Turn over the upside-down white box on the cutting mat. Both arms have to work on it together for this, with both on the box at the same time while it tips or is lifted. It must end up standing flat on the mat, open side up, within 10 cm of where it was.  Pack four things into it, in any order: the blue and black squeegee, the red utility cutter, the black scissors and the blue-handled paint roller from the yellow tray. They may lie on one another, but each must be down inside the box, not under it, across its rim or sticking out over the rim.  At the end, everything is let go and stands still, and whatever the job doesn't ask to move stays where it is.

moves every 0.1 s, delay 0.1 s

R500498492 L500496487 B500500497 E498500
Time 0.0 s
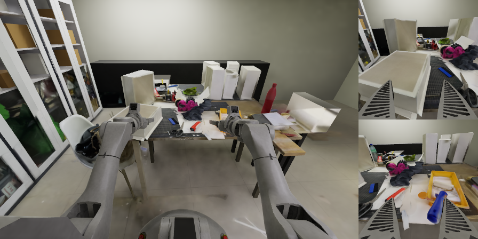C529 R565613437499544590600503499119e553591279 L448609439497541591600503502119e439592279 E500530

R500496484 L500493474
R500496477 L498496465
R499496473 L496498462
R499496472 L494499462
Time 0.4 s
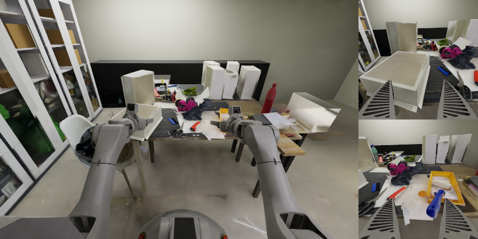C529 R565610429499543590600503499119e553593274 L447605427497540592600503502119e438594273 E500530

R499499482 L496501475
R495501483 L490504477499501498500
R491499478500499501500 L484504472500502497500
R489499473 L480505468
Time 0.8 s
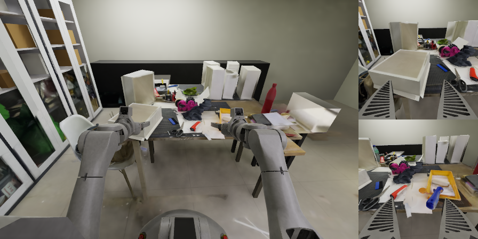C529 R564609421499543590600503500119e553596268 L442604417499540592600501501119e436597263 E500530

R492501482 L489505478499502499500
R488503484499498501491 L487506480499502499500
R484502481499497502491 L479507476500502498500
R480502478499497502500 L475508473500502498500
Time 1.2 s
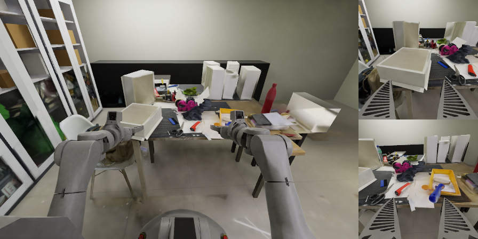C529 R561608415497543590600504501112e552597262 L436606409501540591600499499119e431598255 E500530

R485502485 L485505482
R485503486500498501493 L486504483501502498500
R481503484500497502493 L480504478501503497500
R478503482500497502500 L475507474500502498500
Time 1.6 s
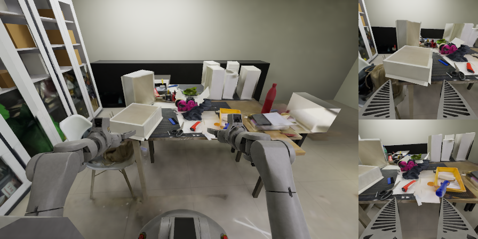C529 R553609408493544590600506505102e550598256 L426608399505540592600496496119e427597243 E500530

R484502488 L486505483
R484502488500498502492 L486505483500502499500
R481501486500498502492 L480504478501503498500
R477502483500497503500 L475506474501502498500
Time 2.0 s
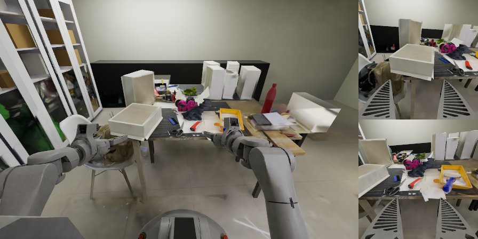C529 R546611402489544589599509508094e549599250 L418609391509539592600493493119e423595234 E500530

R485501489 L486507482
R485501489500498501492 L485507482500501498500
R479500485500497502492 L479505478500502497500
R478502483500497502500 L475508474500502498500
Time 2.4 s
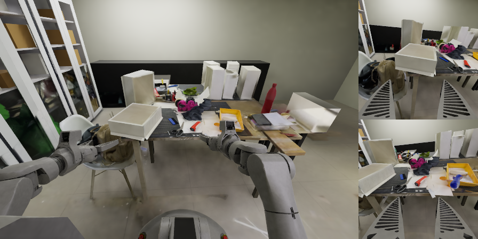C529 R539611397484544589599511512085e547599245 L410611383512538592599490491119e421593226 E500530

R486501489 L485506483
R486501489500498502493 L485507482500502498495
R481500485500498502493 L480505478500503497495
R477502482500497502500 L474507474500502498500
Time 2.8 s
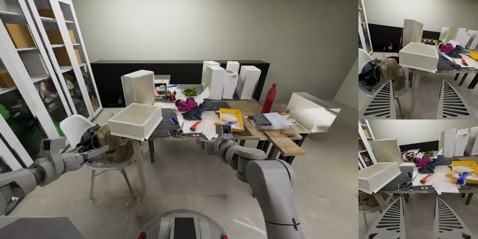C529 R533612393481544588598513515080e546599241 L404613376515537592599488489115e419590220 E500530

R486501489e503500488 L484505483
R487501489500498502492 L484506483500501498500
R482501486500498502492 L480505478500502497500
R478502483500497502500 L474507474500502498500
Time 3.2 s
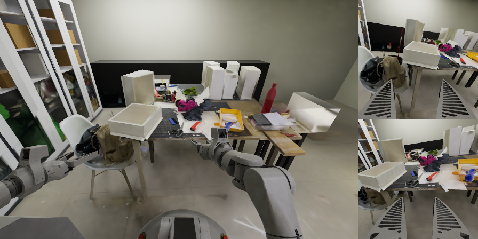C529 R524613386476543587597516518069e546598235 L394615367518536591598485486114e417587214 E500530

R486501489 L484505483
R486501488500498501492 L484505483500502498500
R482501485500498502492 L479504478501502497500
R480502483500498502500 L473506475501502498500
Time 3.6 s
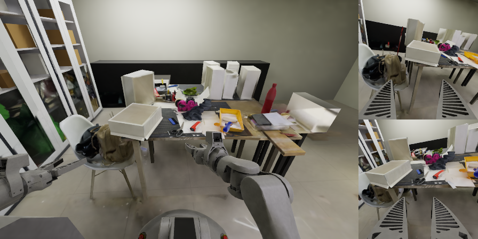C529 R517614381472543586596518522061e545597229 L386617359522535591597482484114e414584211 E500530

R487502489 L484504484
R488501489501498501493 L483504483500501499500
R483501486501498502493 L479504478500502497500
R480502483500497502500 L475505476500502497500
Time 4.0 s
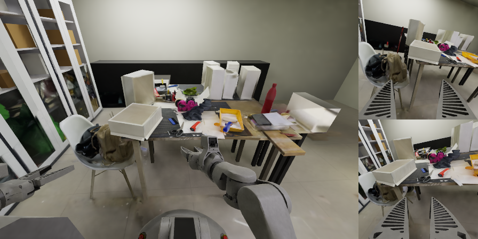C529 R510615376469542585595521525054e545596224 L378619351525534590596479481114e411580209 E500530

R487502488 L483503484
R490501491500499501492 L486502487e488486494
R490500492500499501492 L487502486501501499500e486484493
R491500492 L487506486
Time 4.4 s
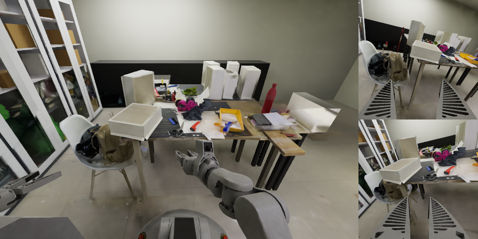C529 R505616371466542584594523527045e545595219 L371619345527533591595477480114e407577207 E500530

R493500494501499500500 L490504489500501499500
R495500495 L492501492
R495500495 L493500494e489487497
R495501496500499501500 L494499495500501499500e487485496
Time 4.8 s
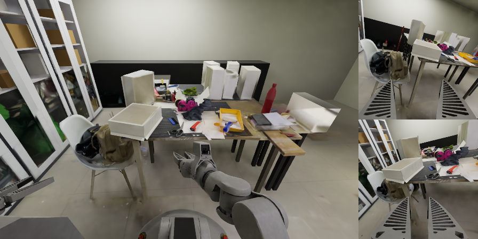C529 R502616369465541584593523528045e545594217 L368620342528531591595476479114e404573207 E500530

R496500497 L495503492
R496500496 L496502494
R496501496 L496501495
R496500497 L495499496e491488499
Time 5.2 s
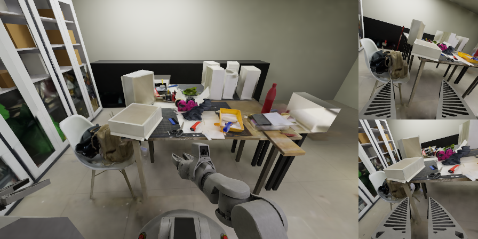C529 R500616368464541584593524529045e545594216 L366622339529533590594475478114e401570206 E500530

L497499498e491489498
L499503497
hold
hold
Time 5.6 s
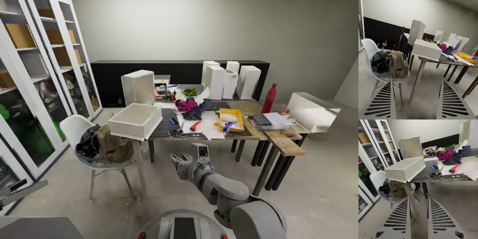C529 R500616368464541584593524529045e545594216 L365621339529533590594476478114e400567205 E500530

hold
R492494500502498500500e505502503
R470477500506495502500e515506507
R444460495510492505500e529511513
R431457484511490506500e543513519
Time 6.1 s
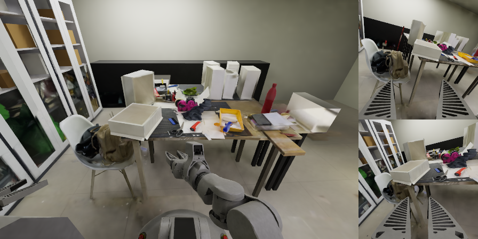C529 R487607366457533584590525536045e552596218 L365621339529533590594476478114e400567205 E500530

R435473470508490506500e553512524
R451500461502492505500e559508526
R474528460496495502500e559502527
R497547465492498498500e554498526
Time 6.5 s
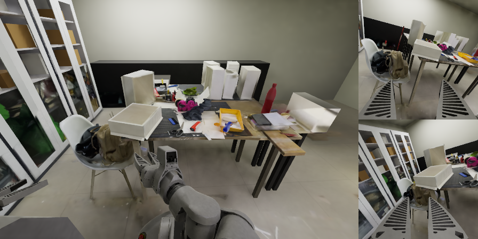C529 R464603352445526579582532547045e569599225 L365621339529533590594476478114e400567205 E500530

R512550475491501496500e543495522
R515536488494502496500e527495515
R509514499498501498500e511498507
R503502502
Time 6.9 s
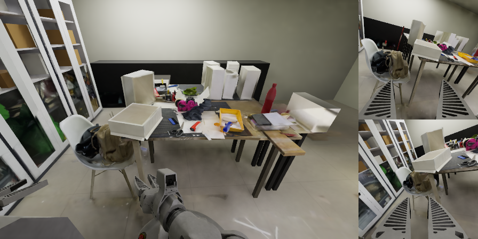C529 R466620342446536576584533543045e584597232 L365621339529533590594476478114e400567205 E500530

hold
hold
hold
hold
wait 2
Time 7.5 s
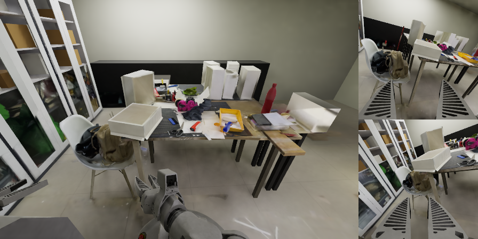C529 R466620342446537576584534543045e585597232 L365621339529533590594476478114e399567205 E500530

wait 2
B505502497
B509504494
B514506492
B517508491
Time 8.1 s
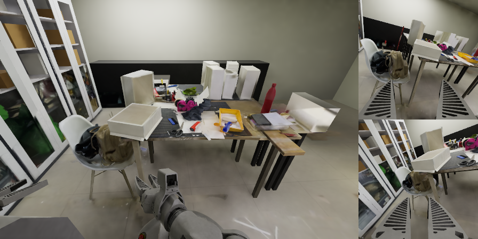C529 R466620342446536576584534543045e584597232 L365621339529533590594476478114e399567206 E500530

B519509490
B520510490
B520510490
B520510490
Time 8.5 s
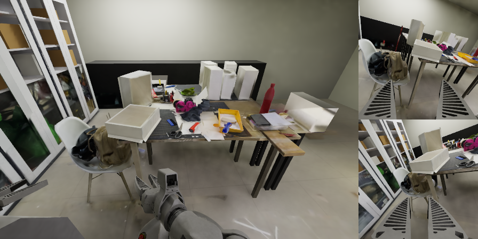C530 R465620345447536577584534542045e582597234 L364621343530533590594476477114e397567209 E500530

B520510490
B520510490
B520510490
B520510490
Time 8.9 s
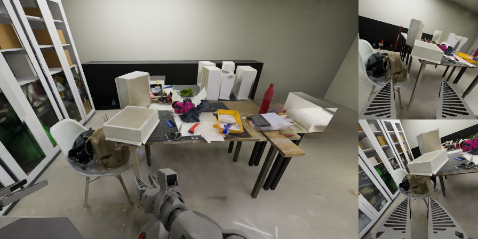C530 R465624350446536576584534543045e584601240 L364625346529533590594476478114e398571213 E500530

B520510491
B519510490
B519510490
B519510490
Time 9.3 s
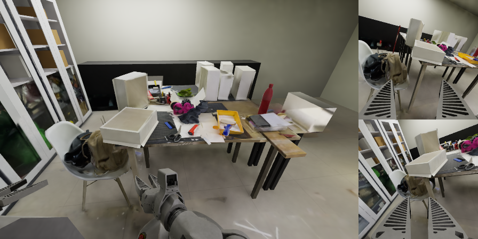C530 R464621346446536576584534543045e583599237 L363623343529533590594476478114e397569210 E500530

B520511490
B520511491
B520511491
B520510491
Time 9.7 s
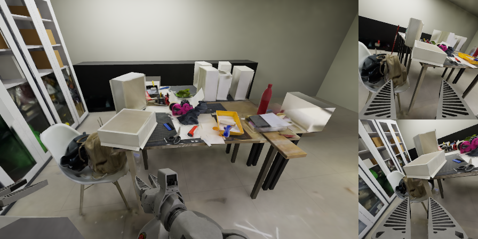C530 R466620345445536575583534544045e586598236 L365622340528533590595476479114e401568207 E500530

B520510490
B520510490
B520510490
B519510490
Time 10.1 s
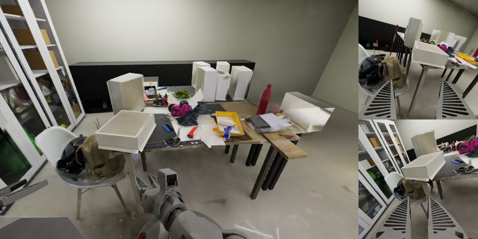C530 R464621346446536576583534544045e583598236 L363622342529533590595476479114e398568209 E500530

B519510490
B519510490
B519510490
B520510491
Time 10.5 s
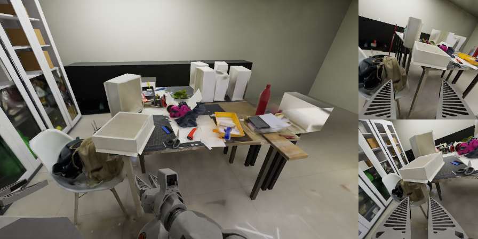C530 R465621347446536576583534544045e584599238 L364623343529533590595476479114e399569210 E500530

B520510491
B520511490
B520511490
B520511490
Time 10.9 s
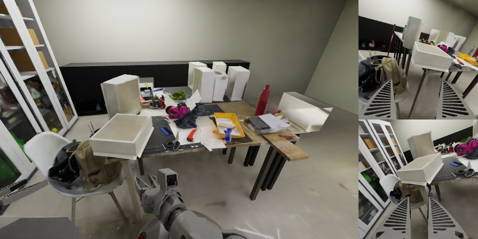C530 R464618346446536576584534543045e583596236 L363620343529533590594476478114e398566209 E500530

B519510490
B519510490
B519510490
B519510491
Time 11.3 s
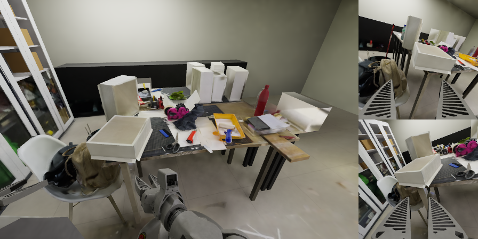C530 R465620347446536576584534543045e582598237 L363622344530533590594476478114e397568211 E500530

B520510491
B520510490
B520510490
B520510490
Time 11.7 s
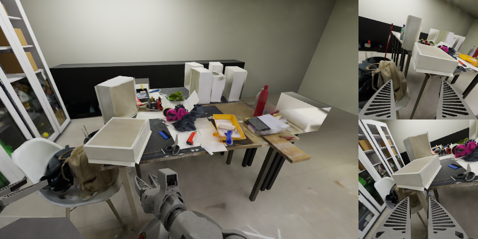C530 R464620347446536576584534543045e582597237 L363621344529533590594476478114e397567211 E500530

B520511490
B519511490
B519511490
B519510490
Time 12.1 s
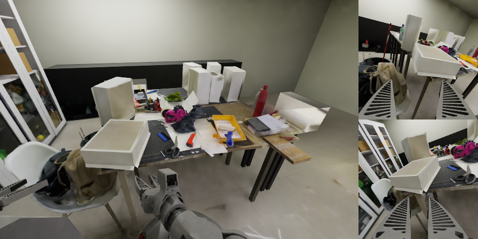C530 R463618347447536576584534543045e581596236 L362619344530533590594476477114e395566211 E500530

B519510491
B519510491
B520510491
B520510490
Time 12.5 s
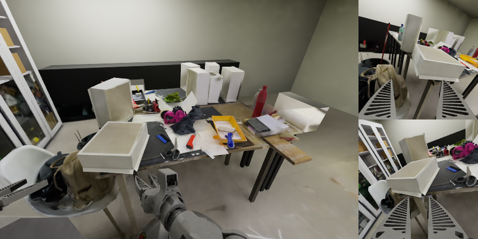C530 R467618346446536576584534543045e586595237 L366619343529533590594476478114e400565210 E500530

B520511490
B519511490
B519511490
B519510490
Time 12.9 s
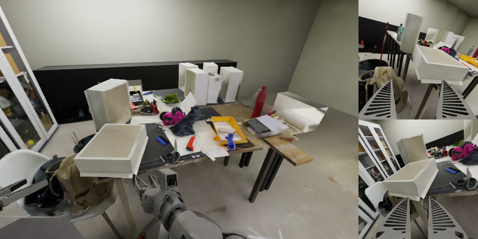C530 R463622345446536576584534543045e581600234 L361624342530533590594476478114e395570209 E500530

B519510490
B519510490
B519510490
B520510491
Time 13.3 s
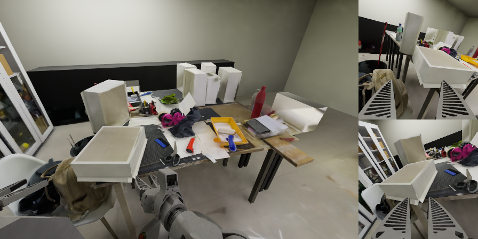C530 R463620346446536576584534543045e582598236 L362621342529533590594476478114e396568209 E500530

B520511491
B520511490
B519511490
B519511490
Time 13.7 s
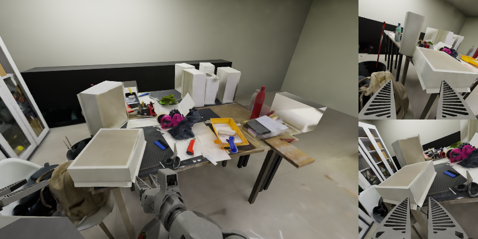C530 R466625347447536576584534543045e584602236 L365626344530533590594476477114e398572211 E500530

B519510490
B519510490
B519510491
B515508493
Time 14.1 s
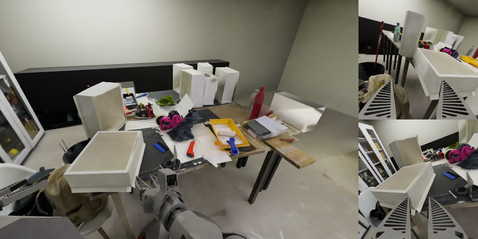C530 R465616346446536576584534543045e584593236 L364617342529533590594476478114e399563209 E500530

B510507496
B506505498
hold
hold
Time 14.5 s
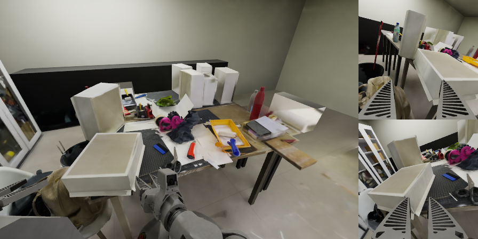C530 R464619346446536576584534543045e582597236 L363621343530533590594476478114e397567210 E500530

hold
hold
R497506512 L500505513
R495511524 L500511525501501500500
R494513532 L498512533
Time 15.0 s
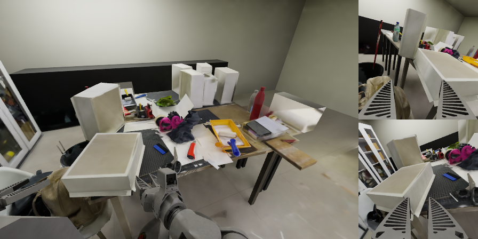C530 R463622350446537576584533543045e580598238 L363624347530533590594475477114e395568213 E500530

R493513534 L497510535
R493513535 L497510536e488501531
R496507522 L497505522e490497519
R496507522 L496503522
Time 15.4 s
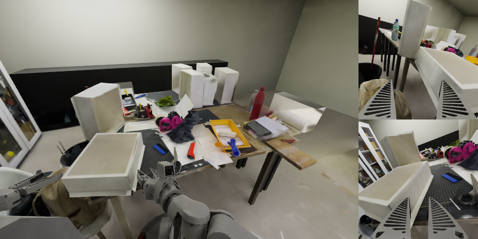C530 R461627362446537576584533543045e575599246 L363629359531532590594475477114e392570225 E500530

R494512528 L498510529
R494513534 L497511535
R495507522 L496503524
R495506520 L498502522
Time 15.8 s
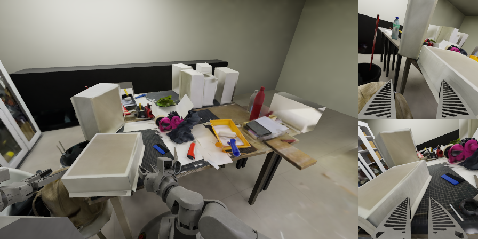C530 R459632372446537576584533543045e571600252 L363633369531532590594475477114e390571235 E500530

R493508521 L501508523
R494508522500501500500 L500507523e495498527
R494506518 L499503520e495496524
R495504515 L497501516
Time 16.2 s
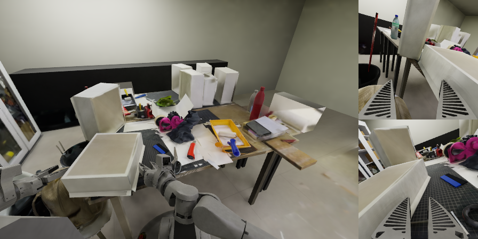C530 R457636379447537576584533543045e567600256 L364637376531532590594475477114e389571242 E500530

R498501509 L498499510
R495500504 L503499505
R492501502 L507501502
R491501501 L509503501
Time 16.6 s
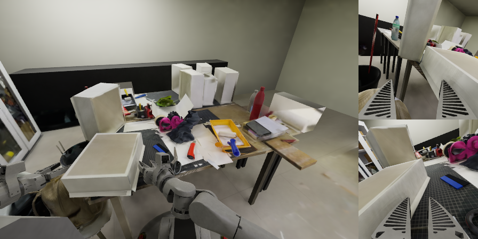C530 R456636382447537576584533542045e564599258 L364636380530531590594476477114e389571245 E500530

R491501499 L508504500
R491501499 L508503500
R491501499 L508503500
R492501499 L508503500
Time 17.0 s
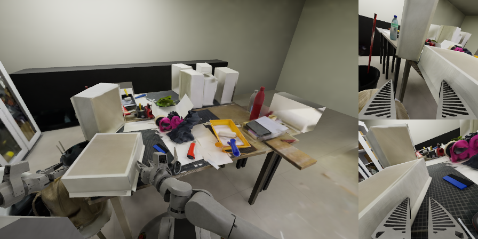C530 R453637382447537577584533542045e562599259 L367637380530532590594477477114e390572243 E500530

R493501497 L506502499
R493501495 L505502498
R493501495 L505502499
R493501495 L505502499
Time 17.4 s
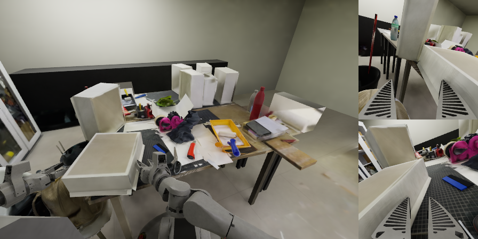C530 R453637383448537577585533542045e562599259 L367637380529531590595477478113e390572241 E500530

R494501494 L505502499
R494501494 L505502499
R494501494 L505502499
R494501494 L505502499
R494501494 L505502499
R494501494 L505502499
R494501494 L505502499
R494501494 L505502499
R494501494 L505502499
R497492493500498500500 L507494496500502498500
R500483492501496501500 L509485493501501498500
R505470492502494502500 L514469488503501499500
R510461492502492502500 L520463483503500499500
R513456490503491502500 L523462479504500499500
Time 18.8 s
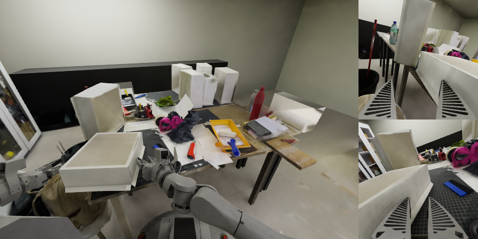C530 R456626381442534574581534548045e569599260 L370624377529527592595477477112e391572232 E500530

R515455490504490502500 L526462476504501498500
R514459489504490502500 L525464477504500498500
R514462490504490501500 L525465478504500499500
R512468490503491501500 L523471480504500499500
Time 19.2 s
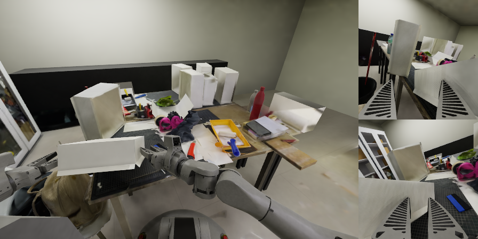C530 R462610379433529569574533558045e581596263 L377609370528521594595478476112e395571218 E500530

R509471491503492501500 L520474482503500499500
R506478491502494501500 L516479486502500499500
R504481493501495501500 L514483489502501499500
R501485493501496501500 L510487493
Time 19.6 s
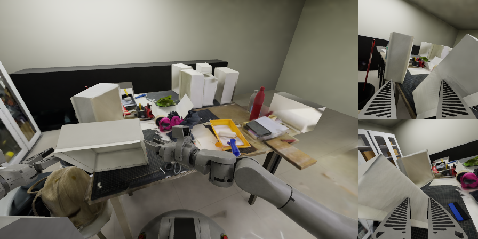C530 R467598377427525564568532566045e590592265 L383598363527516595595479476112e400570208 E500530

R499487494501497501500 L507487495e506502494
R498489495 L505488497e505502496
R497489497 L505489499
R497493497 L504493500
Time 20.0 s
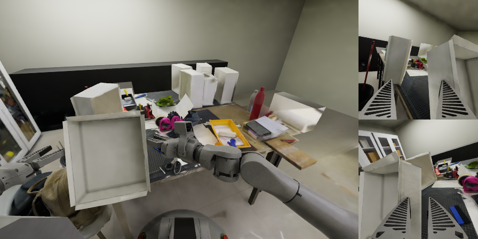C530 R468593376426524562567532567044e592591266 L384594362527516595595479476112e401569206 E500530

R497497497 L504496500
R497499497 L504498500
R497499497 L504498500
R497499497 L504498500
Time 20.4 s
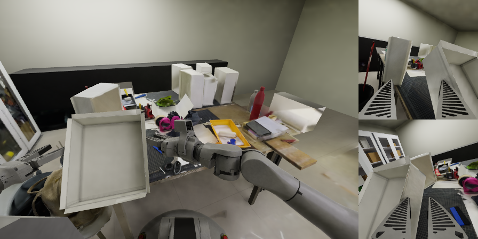C530 R468593376426524562567532567044e591591268 L384594362527516595595479476112e400569207 E500530

R497499497 L504498500
R497499497 L504498500
R497499497 L504498500
R497499497 L504498500
R497499497 L504498500
R497499497 L504498500
R497499497 L504498500
R497499497 L504498500
R496501501492499499500 L503500505494501499500
R495503506485499498500 L502502509487501497500
R494503514485499497500 L502506514484501497500
R493506519485500496500 L502510517483501497500
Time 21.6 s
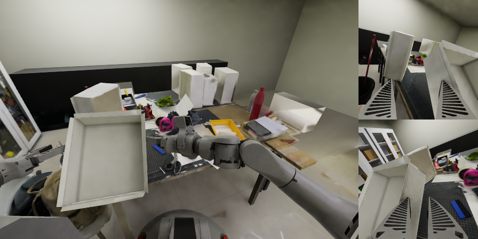C530 R467595378426536557567541561044e587590275 L383596365527529592594472481112e395566211 E500530

R491509525492501497500 L500510524490501499500
R489511529 L497511530
R488517527500500500500 L494514532500499500500
R487515528500501500500 L493510533501498501500
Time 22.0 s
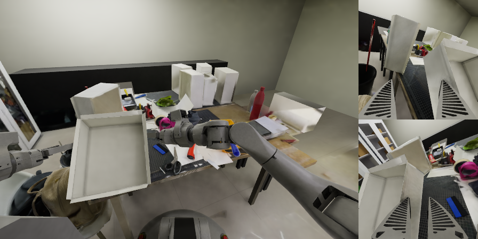C530 R465601390429543556570543557044e580587286 L381603376527538588594470484112e389563221 E500530

R489510521 L495506526
R489511520500501500500 L495507525501499500500
R488517523 L495514528500499500500
R489515518500501500500 L496511524
